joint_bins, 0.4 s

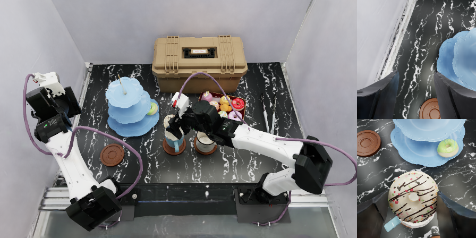R joints 56 81 56 3 -6 -2, 241 60 209, 45 81 -37, 88 -48 1, 62. L joints 34 60 67 -38 14 8, 277 443 286, 84 27 -48, 31 -95 1, 49. Camera -184 20 947, 51 2 -86, -1 -100 -3

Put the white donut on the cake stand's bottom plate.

166 134 119 148 173 140 153 128 128 128 128 128 128 141
